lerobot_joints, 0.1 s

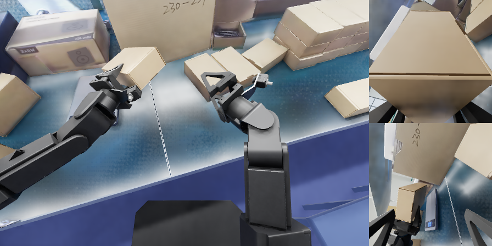R joints 3 -10 5 -118 -55 -20 46, 522 -46 177, 80 57 -17, 7 -37 -93, 99. L joints 19 -47 -50 105 -20 17 -22, 582 195 169, 95 -31 -5, -18 -41 -89, 56. Torso joints 60. Base. Camera 217 24 517, 50 0 -87, 0 -100 0
{"right_j1.pos": 2.7, "right_j2.pos": -10.3, "right_j3.pos": 5.4, "right_j4.pos": -118.1, "right_j5.pos": -55.3, "right_j6.pos": -20.1, "right_j7.pos": 46.3, "right_grip.pos": 99, "left_j1.pos": 18.9, "left_j2.pos": -46.7, "left_j3.pos": -50.0, "left_j4.pos": 105.2, "left_j5.pos": -20.1, "left_j6.pos": 16.6, "left_j7.pos": -22.0, "left_grip.pos": 56, "t1.pos": 60.0, "forward.pos": 0.0, "left.pos": 0.0, "turn_left.pos": 0.0}

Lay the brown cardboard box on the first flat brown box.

{"right_j1.pos": 2.7, "right_j2.pos": -12.8, "right_j3.pos": 5.7, "right_j4.pos": -115.7, "right_j5.pos": -61.1, "right_j6.pos": -19.4, "right_j7.pos": 45.2, "right_grip.pos": 99, "left_j1.pos": 22.3, "left_j2.pos": -45.7, "left_j3.pos": -54.3, "left_j4.pos": 103.7, "left_j5.pos": -30.2, "left_j6.pos": 12.3, "left_j7.pos": -22.0, "left_grip.pos": 16, "t1.pos": 60.0, "forward.pos": 0.0, "left.pos": 0.0, "turn_left.pos": 0.0}
